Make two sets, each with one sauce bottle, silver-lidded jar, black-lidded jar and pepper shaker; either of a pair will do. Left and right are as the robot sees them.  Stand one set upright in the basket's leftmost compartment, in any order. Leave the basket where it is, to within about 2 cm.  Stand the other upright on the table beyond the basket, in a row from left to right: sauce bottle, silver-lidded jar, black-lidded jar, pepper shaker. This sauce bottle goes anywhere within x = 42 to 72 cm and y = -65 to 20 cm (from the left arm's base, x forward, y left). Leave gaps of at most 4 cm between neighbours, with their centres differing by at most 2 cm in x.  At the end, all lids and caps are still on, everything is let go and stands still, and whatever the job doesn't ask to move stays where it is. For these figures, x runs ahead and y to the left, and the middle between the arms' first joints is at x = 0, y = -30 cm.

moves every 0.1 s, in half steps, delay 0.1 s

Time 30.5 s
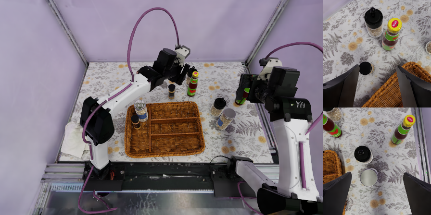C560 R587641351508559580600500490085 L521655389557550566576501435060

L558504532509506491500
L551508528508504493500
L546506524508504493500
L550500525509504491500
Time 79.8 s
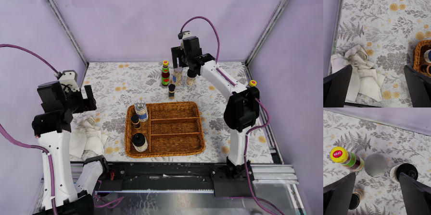C560 R522660416478553582596499526071 L413647344490558581599500512085

R447542410483466494494
R443544417485466495500
R450556423487468495500
R457562431488470496500
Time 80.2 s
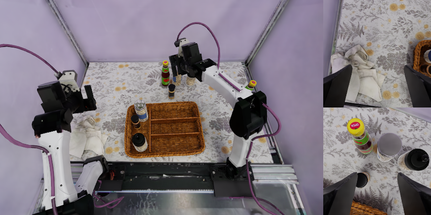C560 R518663403470559575593499537066 L413647344490558581599500512085

R463552450492476498500
R465550464496480500500
R465544476499482502500
R469544477499484502500
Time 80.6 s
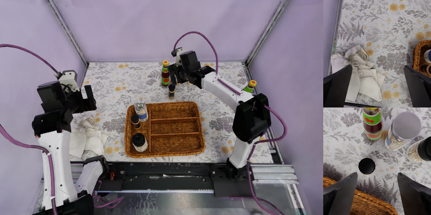C560 R516671395466564570590499544066 L413647344490558581599500512085

R467540481499484502500
R469534486501486503500
R471528492501486503500
R472526493501488503500
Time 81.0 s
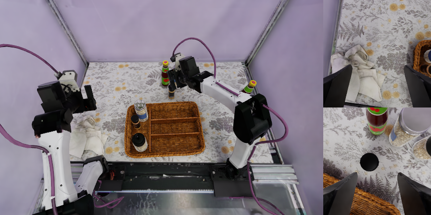C560 R515676393465564568588499547066 L413647344490558581599500512085

R474524494501488503500
R474528494499490502500
R475532492499488502500
R475528492499490502500
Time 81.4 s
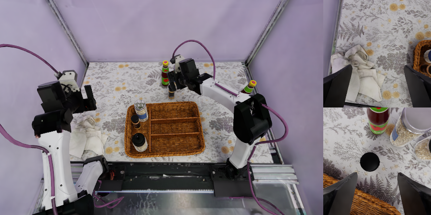C560 R515678393464564568588499547066 L413647344490558581599500512085

R475526492499490502500
R475520492497490501500
R476516494499490502500
R476516494497490501500
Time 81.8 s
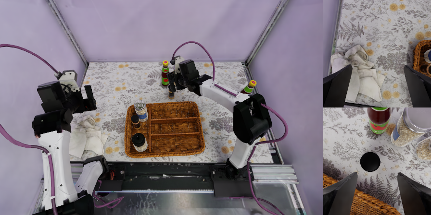C560 R515679392464563568588499548066 L413647344490558581599500512085

R476516494497490501500
R479518494497492501500
R484518496498494499500
R494518499
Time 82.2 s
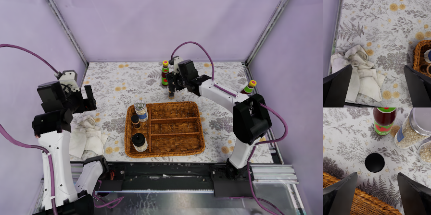C560 R512679392461563567586500551066 L413647344490558581599500512085

R500520500
R504520502
R504518500
R504512500
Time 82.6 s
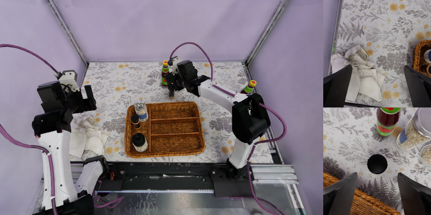C560 R511680392460563567586499552066 L413647344490558581599500512085

R504504500
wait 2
R497516510
R491532518
R485552529
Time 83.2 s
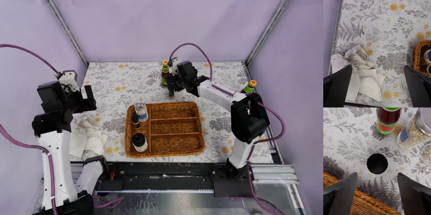C560 R511682392460564566586499552066 L413647344490558581599500512085

R480562535
R479552537
R478538538
R479516537506500505500
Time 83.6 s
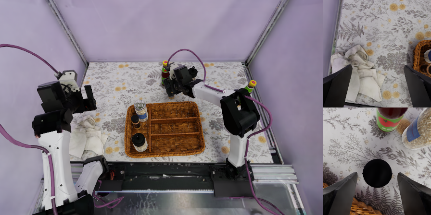C560 R510695394462567564586499552066 L413647344490558581599500512085

R479500537510500507500
R482482531510500507494
R484468528510500507494
R485464524510500507490
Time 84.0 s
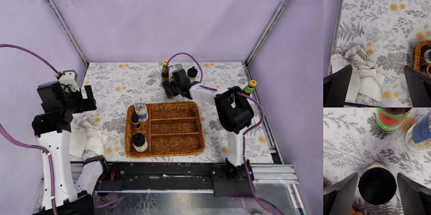C560 R509701396462568563586499552063 L413647344490558581599500512085

R486464522511500505493
R490468520509500505489
R491470518507500504493
R490474515507500504471
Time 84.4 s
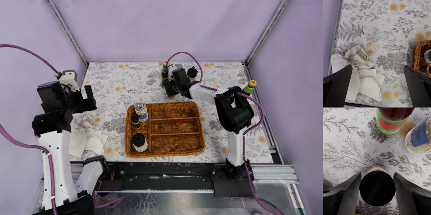C560 R508699397461566564586499552051 L413647344490558580599500512085

R495482511505500503474
R498494504502500501482
R499496502500500500485
R499496502500500500485
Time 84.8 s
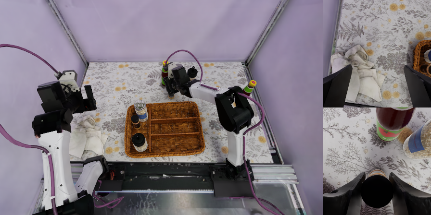C560 R507697399461564566585499552039 L413647344490558580599500512085

R499496502500500500485
R499476502
R500458500
R501434498
R502416496
R505414494
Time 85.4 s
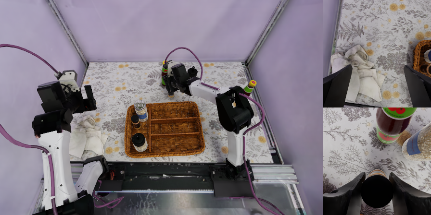C560 R506693400461565565585499552039 L413647344490558580599500512085

R507412490
R508428488
R508440488
R507450490505502503490
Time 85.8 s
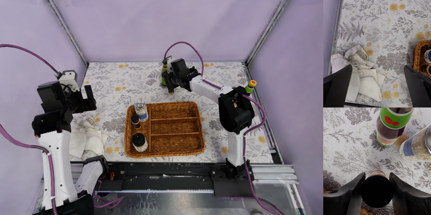C560 R506688400461566564585499552039 L413647344490558580599500512085

R506454492505502503490
R505454496506500505490
R503452495506500505490
R502456496506500505490
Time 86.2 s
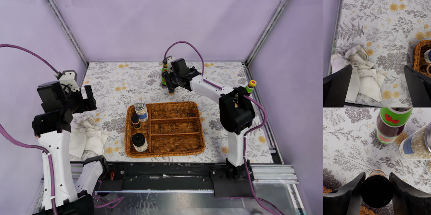C560 R507686399462567564585499552039 L413647344490558580599500512085

R501468498505500503490
R501488498
R502508501
R502516501
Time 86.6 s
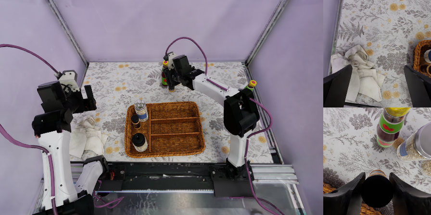C560 R507680399460563566585499552039 L413647344490558580599500512085

R500514500
R500514500
R499514502
R499512502
R499512502
R499512502
R499512502
R512498506498504499490
R523484512498506499490
R538476517500510500490
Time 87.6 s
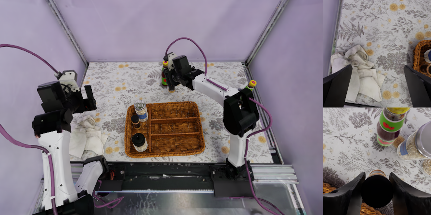C560 R507680399461564566585499552039 L413647344490558580599500512085

R549470523501512503490
R571478527501516503490
R587480527500518500490
R594478523502520501490
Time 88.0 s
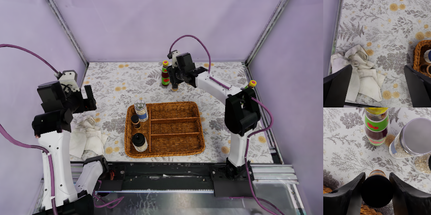C560 R514679402464565567588499547039 L413647344490558580599500512085

R596476515502520501490
R594478505504520502490
R595478499504518502490
R596478497505518503490
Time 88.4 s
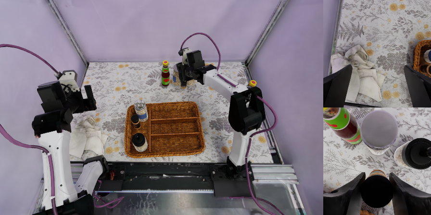C560 R527680406472566569592499538039 L413647344490558580599500512085

R596474502507520504490
R596476506507520504490
R594478510508520502490
R589480519508520502490
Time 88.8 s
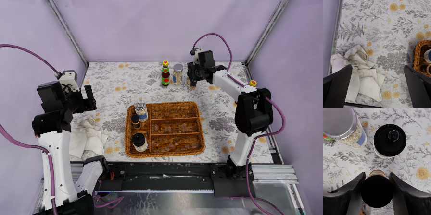C560 R542681407480567571596499528039 L413647344490558580599500512085

R587486524508520502490
R574490540508518502490
R562498554508516502490
R542512571508512502490
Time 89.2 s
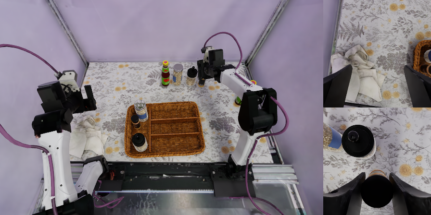C560 R555681411487566574598500518039 L413647344490558580599500512085

R527528579506508501490
R516524557504504500490
R510526546
R507520539506502501490
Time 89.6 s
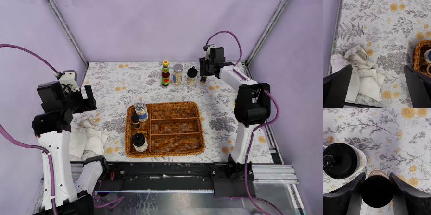C560 R559687420489567574599500515039 L413647344490558580599500512085

R507514544508502502490
R508518538508502502490
R509520527508502502490
R510514521508502502490
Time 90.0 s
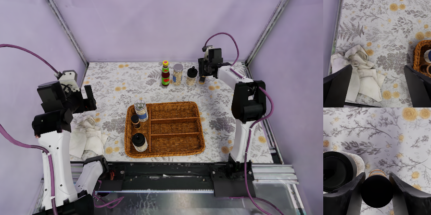C560 R558691424490567574599500514039 L413647344490558580599500512085

R509508518508502502490
R507512513506502501490
R509520509
R509526505
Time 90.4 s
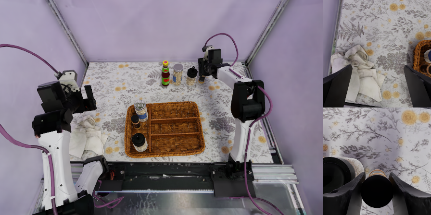C560 R558692426489564576599500514039 L413647344490558580599500512085

R508530502
R510530498
R511528497
R511524497
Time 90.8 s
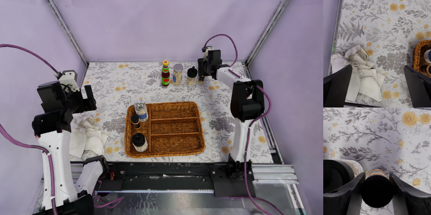C560 R558693427489564576599500514039 L413647344490558580599500512085

R510520498
R511520497
R509518496
R506514496
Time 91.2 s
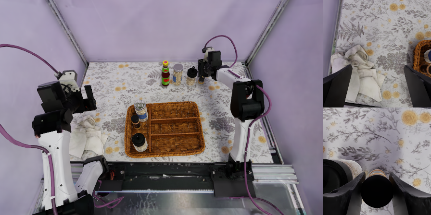C560 R559695427490564576599500514039 L413647344490558580599500512085

R502504501
hold
R497496501
R497496501
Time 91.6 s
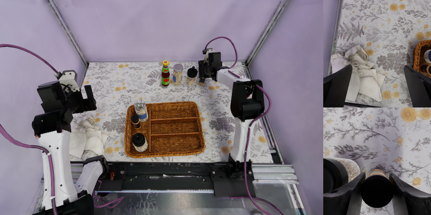C560 R560697427490564576599500513039 L413647344490558580599500512085

hold
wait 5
R498498499500500500515
R498498499500500500515
R500498500500500500514
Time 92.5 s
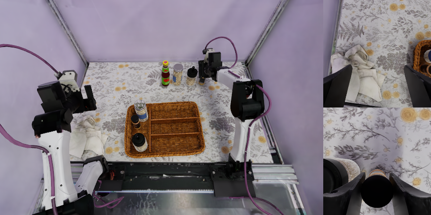C560 R560697427490564576599500513045 L413647344490558580599500512085

hold
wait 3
R499474497
R502450496
R503422495
